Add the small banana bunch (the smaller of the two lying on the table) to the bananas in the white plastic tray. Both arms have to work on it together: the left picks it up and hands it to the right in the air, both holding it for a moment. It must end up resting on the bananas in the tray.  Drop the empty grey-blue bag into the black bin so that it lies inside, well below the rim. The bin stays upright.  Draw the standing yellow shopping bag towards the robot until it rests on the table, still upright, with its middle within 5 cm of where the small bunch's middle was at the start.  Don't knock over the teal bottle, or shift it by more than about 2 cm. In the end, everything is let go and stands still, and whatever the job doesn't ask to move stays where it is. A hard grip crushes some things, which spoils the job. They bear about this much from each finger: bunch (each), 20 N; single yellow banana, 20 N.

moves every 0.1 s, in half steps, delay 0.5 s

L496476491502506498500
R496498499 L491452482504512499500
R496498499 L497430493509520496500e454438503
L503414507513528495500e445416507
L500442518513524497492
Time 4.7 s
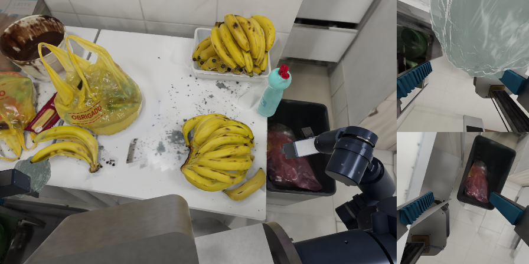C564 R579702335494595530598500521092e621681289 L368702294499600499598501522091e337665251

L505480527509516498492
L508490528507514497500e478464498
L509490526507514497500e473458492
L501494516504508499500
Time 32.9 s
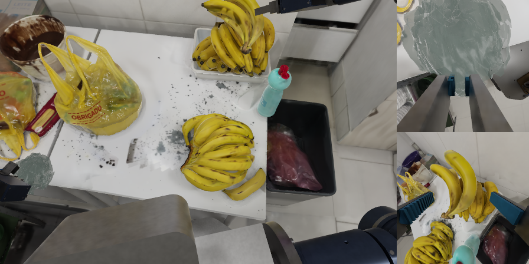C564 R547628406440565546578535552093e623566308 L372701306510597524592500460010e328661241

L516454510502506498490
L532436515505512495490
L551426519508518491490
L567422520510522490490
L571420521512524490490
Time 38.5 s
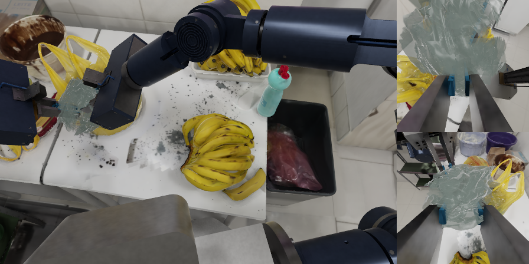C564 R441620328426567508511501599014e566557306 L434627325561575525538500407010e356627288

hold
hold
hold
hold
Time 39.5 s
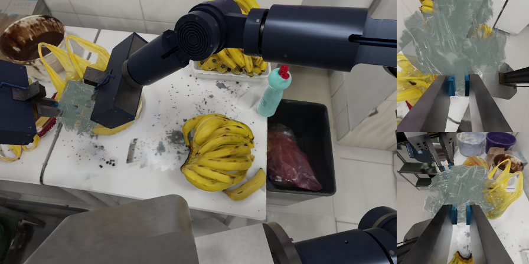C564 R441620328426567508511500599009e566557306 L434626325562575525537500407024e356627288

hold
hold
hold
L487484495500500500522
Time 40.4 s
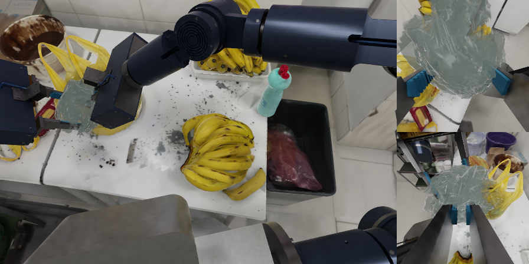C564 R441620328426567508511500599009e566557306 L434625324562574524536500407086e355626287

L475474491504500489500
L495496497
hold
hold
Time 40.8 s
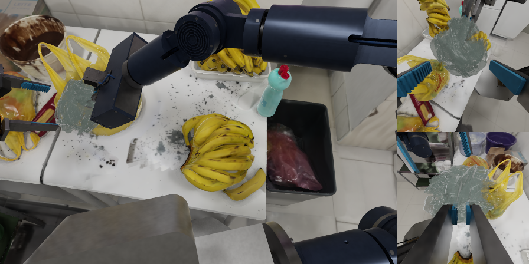C564 R441620328426567508511500599009e566557306 L425613321569567527537500407091e352625285

R510496512500502500492e508498502
R539488549505506497492e528494504
R581476594509510494492e553488503
R623466627512516490492e579484502
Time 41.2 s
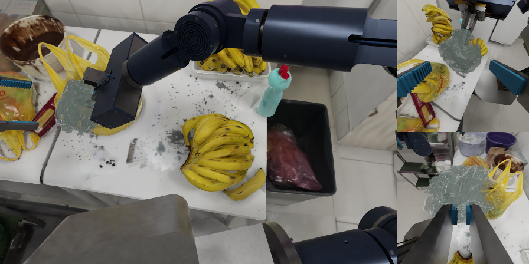C564 R441620328426567508511500599009e568557306 L421610319572563529537501407091e349626283

R665458649511522488492e600484498
R705456653509524488492e618488492
R742460644507528487492e630492482
R767468622503530486492e637500471
R781480595499532487492e638512463
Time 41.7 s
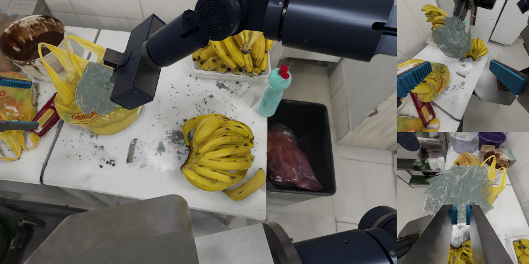C564 R463615350432571519520492598009e581555306 L421610319572563529537501407091e349626283

R782496560492530488492e632522456
R770510527488528491492e623530450
R741524499486526497492e611536447
R706534479486520499492e596540448
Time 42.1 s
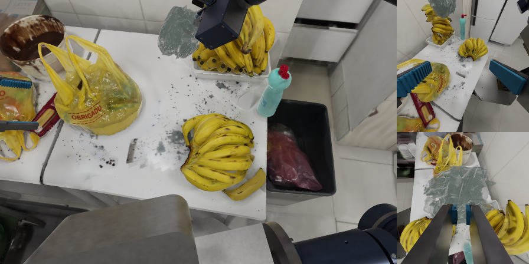C564 R516608378446577535539486591009e607555302 L421610319572563529537500407091e349626283

R663534470485516501492e574538458
R614530471489512502492e552530468
R565518481494506501492e531518480
R524506493e509506494
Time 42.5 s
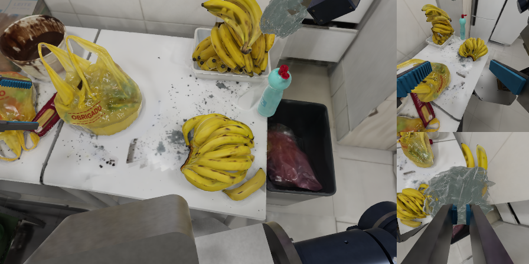C564 R567611383457582537554490584009e629559294 L421610319572563529537500407091e349626283

hold
hold
hold
hold
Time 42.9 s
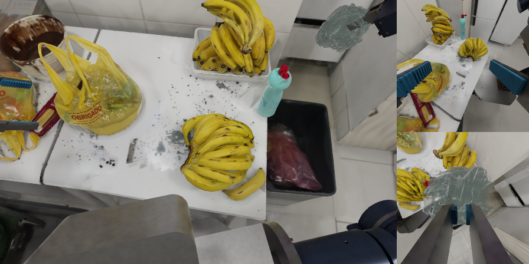C564 R593617378461585534561497579009e641565287 L421610319572563529537500407091e349626283

R500506508500504502492e499502504
R503528525496512501492e492504519
R509556547490522500492e484506538
R513586568488530500492e476514556
R518614579486536499492e471522570
R526642583484544499492e465534579
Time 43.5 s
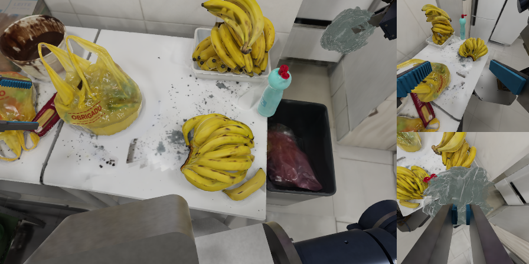C564 R593617378460585535562497579009e642566288 L421610319572563529537500407091e349626283

R532666580484548497492e462546586
R540684574485548493492e457560587
R545698560488548491492e457576587
R547706540489546492492e460586577
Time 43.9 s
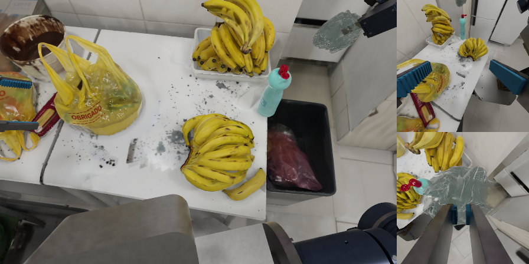C564 R597639395470589535581504559009e636571300 L421610319572563529537500407091e349626283

R550706523492544490492e459596569
R550698506494540489492e462602557
R545688491496534489492e466604546
R539670479500528492492e471598533
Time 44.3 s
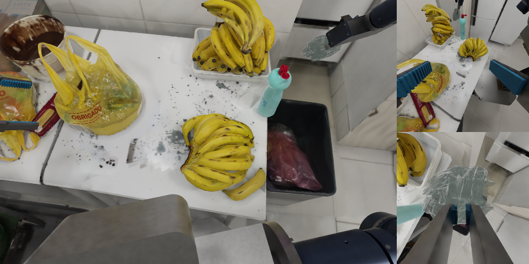C564 R606679410487593535597505524009e628585317 L421610319572563529537500407091e349626283

R534646472500522492492e475588521
R528616471499518494492e481574512
R517584477501512496492e487554505
R510548484500508498492e493532503
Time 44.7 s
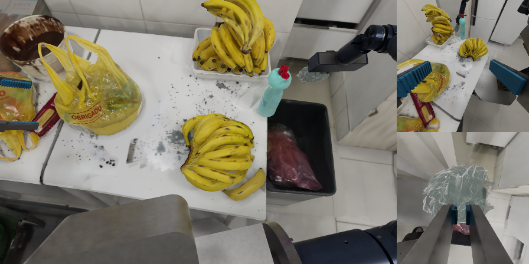C564 R617720412504594534600498494009e621604329 L421610319572563529537500407091e349626283

R504518493e498510500
hold
hold
hold
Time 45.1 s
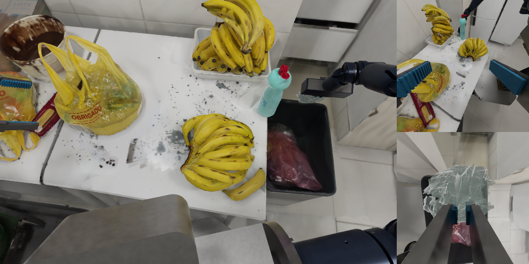C564 R622741407511594533598495482009e617617332 L421610319572563529537500407091e349626283

hold
R500500502500500500540
R500500500500500500540
R500500500500498500540
R500500500500500500540
R500500500500500500532
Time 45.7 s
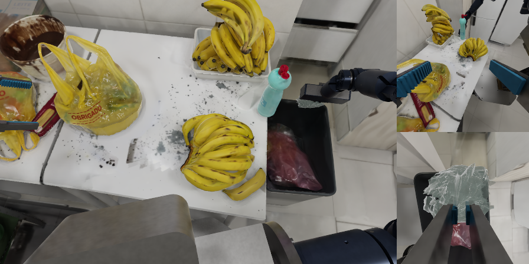C564 R622743406512594533598494480009e616620332 L421610319572563529537500407091e349626283

R500500500500500500511
hold
hold
hold
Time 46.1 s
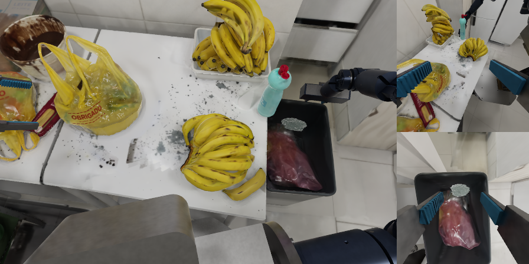C564 R622743407512594533598494481081e616620332 L421610319572563529537500407091e349626283

hold
R500480500
R500460500
R502432502
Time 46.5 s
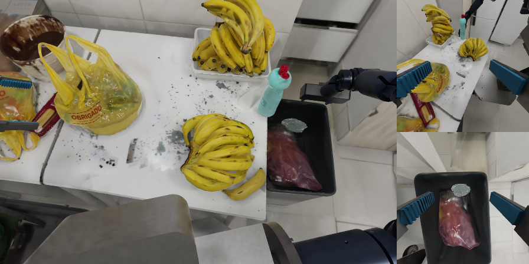C564 R622743406512594533598494481092e617618332 L421610319572563529537500407091e349626283

R502412502
R501414506
R501424504
R500460502
R500490502
hold
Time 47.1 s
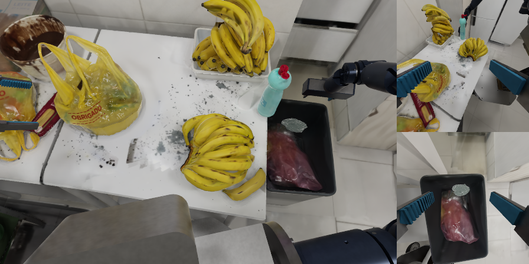C564 R622728406512594533598494481092e618609331 L421610319572563529537500407091e349626283

hold
hold
L504500509498496500500e504500503
L512504533491490496500e511502506
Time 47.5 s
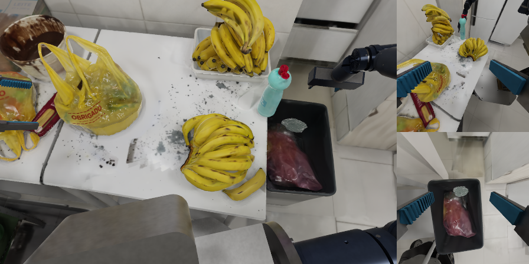C564 R622720407512593534598494481092e619602329 L421610319572563529537500407091e350626284

L519516565483482492500e520506512
L527530595479472492500e529510516
L531546617475464493500e539512520
L530568631473460494500e547514522
L529590639475456501500e552516523
L523610637480454508500e557514522
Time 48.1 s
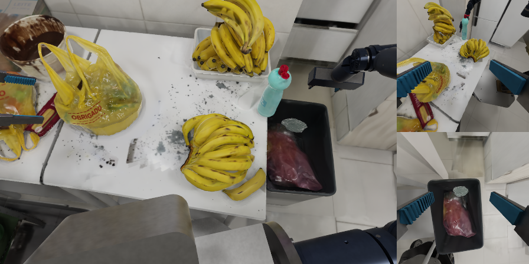C564 R622721407512593534598494481092e619602329 L423612327572563530544493410091e353627285

L514620630485456513500e559514520
L504624617490458520500e561512519
L498616600495462524500e560510514
L491600584501468525500e555512511
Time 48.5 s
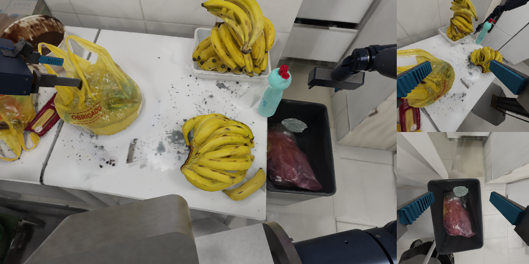C564 R622721407512593534598494481092e619602329 L430626355563568539569476431091e362629290

L490582567505476526500e549510508
L493562552508484522500e540508506
L495542536507490516500e528506504
L498522520504494509500e516502501
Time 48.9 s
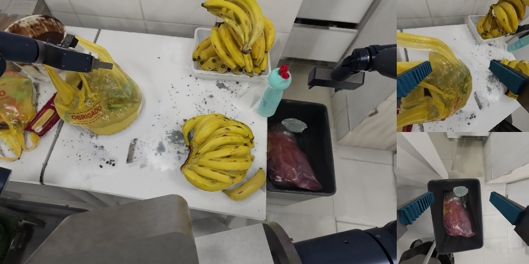C564 R622721407512593534598494481092e619602329 L431653381538578550590482460091e374632294

L501506506e508500502
L500500500
hold
hold
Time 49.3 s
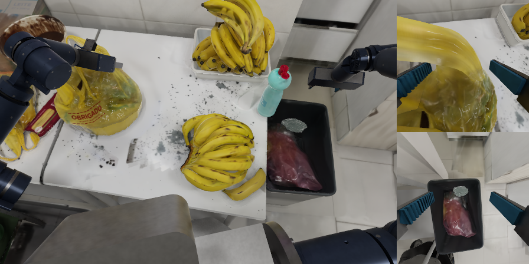C564 R622721407512593534598494481092e619602329 L429667394517580557596499473091e383634295

hold
L502510509
L503520515
L505522515
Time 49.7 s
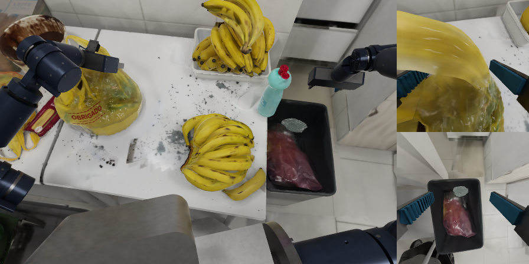C564 R622721407512593534598494481092e619602329 L429668394516580558596500473091e384634295

L505520513
L505520513
L503522515e523506499
L503522515e525506499
L505522513
L507520514
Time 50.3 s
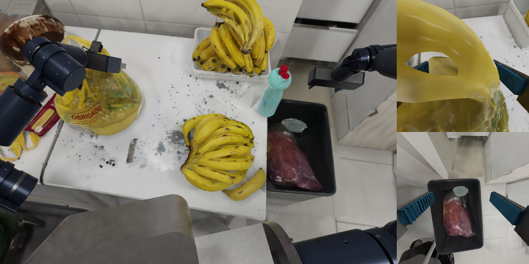C564 R622721407512593534598494481092e619602329 L430672397516580558597500474091e387634295

L505522515
L505522515
L503516513
L497508495
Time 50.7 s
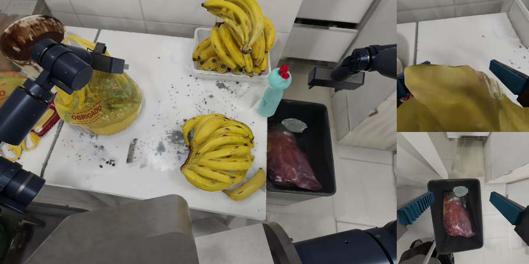C564 R622721407512593534598494481092e619602329 L431677400516580558597500474091e390635295

L492502480
L487506475
L487506475
L487506475
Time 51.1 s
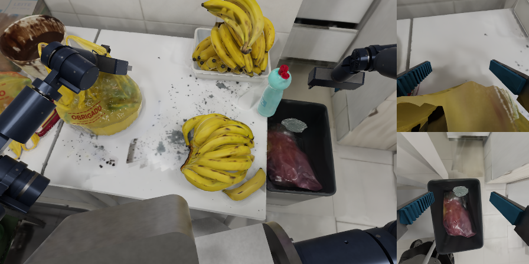C564 R622721407512593534598494481092e619602329 L432682403516580558596500473091e392635295

L487506475e488534487
L485506472e490534488
L490506480
L491504482
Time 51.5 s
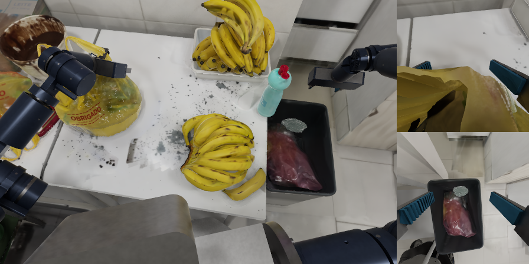C564 R622721407512593534598494481092e619602329 L431681399517579559596500473091e389640294

L488502477
L487504475
L487504473
L487504473
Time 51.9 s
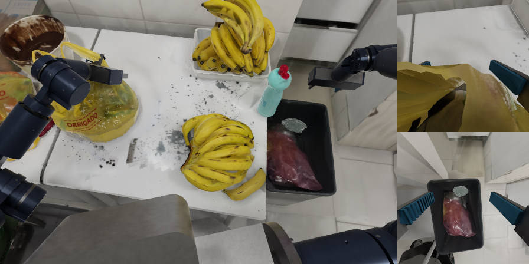C564 R622721407512593534598494481092e619602329 L428682394517579559596499473092e385646292

L487502475
L487502475
L488504477
L490504478
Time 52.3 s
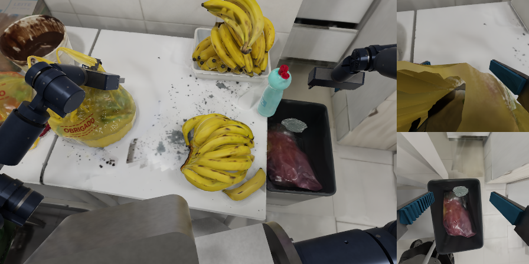C564 R622721407512593534598494481092e619602329 L426682389517579559596500473092e382650290

L489502475
L487502475
L487502475
L487502475
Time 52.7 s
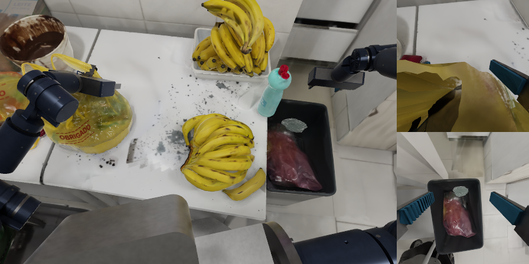C564 R622721407512593534598494481092e619602329 L423682383517579559596499473092e378655287

L487502473
L489502473
L490504478
L488502479
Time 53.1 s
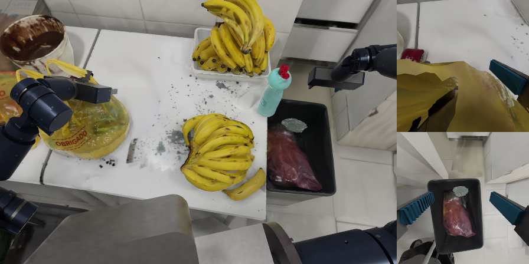C564 R622721407512593534598494481092e619602329 L421682378517579559596499473092e375658285

L489502475
L489502473
L487502475
L487502475
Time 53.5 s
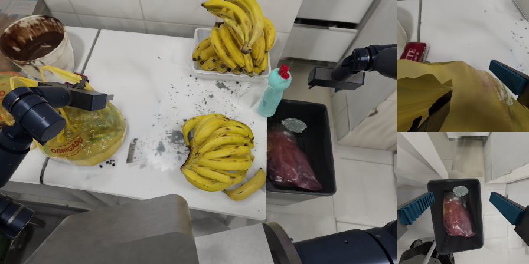C564 R622721407512593534598494481092e619602329 L419682373517579559596500473092e373660282

L487502475
L487502475
L490502478
L487472473
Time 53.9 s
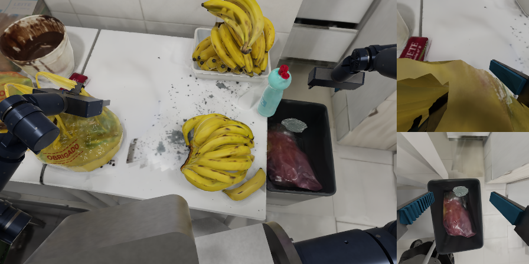C564 R622721407512593534598494481092e619602329 L417682368517579559596499473092e370663280

L483444464
L490416482
L500400502
L503392507
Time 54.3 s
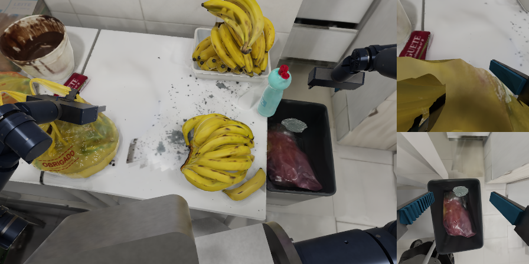C564 R622721407512593534598494481092e619602329 L414682363517579559596500473092e367663278

L503392505
L503392505
L503392507
L503414507
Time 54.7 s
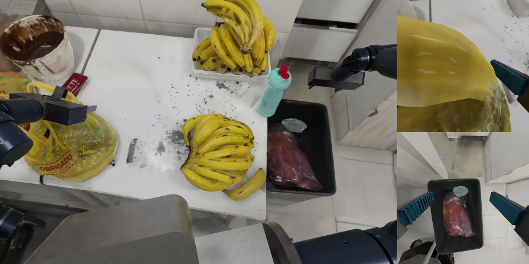C564 R622721407512593534598494481092e619602329 L412663359516580558596500473092e367654284

L502438502
L500468500
L502492500
hold
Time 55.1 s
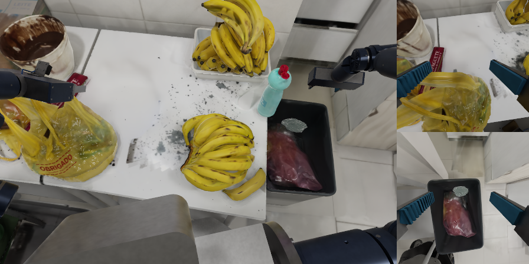C564 R622721407512593534598494481092e619602329 L412643360516580558596500474092e370640290

hold
hold
hold
hold
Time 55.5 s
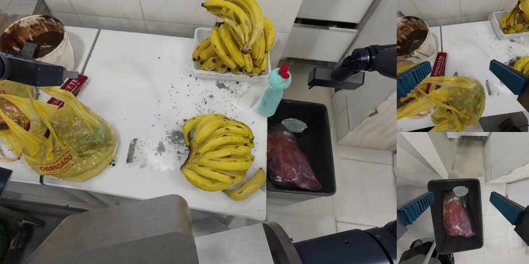C564 R622721407512593534598494481092e619602329 L413635360516580558596500474092e372632293

hold
hold
hold
hold
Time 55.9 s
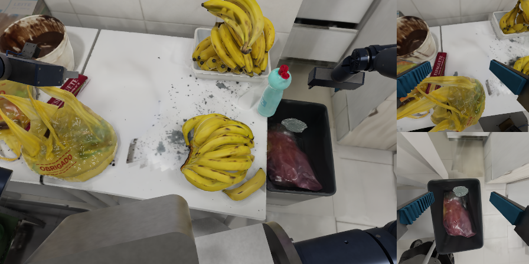C564 R622721407512593534598494481092e619602329 L413635360516580558596500474092e372632293

hold
hold
hold
hold
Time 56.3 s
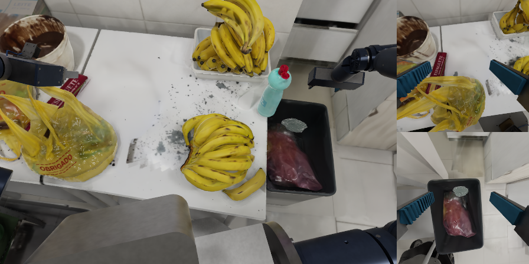C564 R622721407512593534598494481092e619602329 L413635360516580558596500474092e372632293

done
